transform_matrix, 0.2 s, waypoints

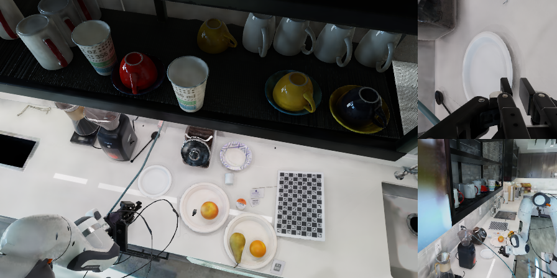R 519 -48 70, 76 -34 -55, -59 -3 -81, 16. Camera 321 -417 1199, 46 13 -88, 25 -97 -1
matrix: -0.261 -0.589 0.765 0.519 -0.940 -0.026 -0.341 -0.048 0.220 -0.808 -0.547 0.070; gripper: 0.016

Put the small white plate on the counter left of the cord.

matrix: -0.239 -0.582 0.777 0.522 -0.942 -0.055 -0.331 -0.050 0.235 -0.811 -0.535 0.064
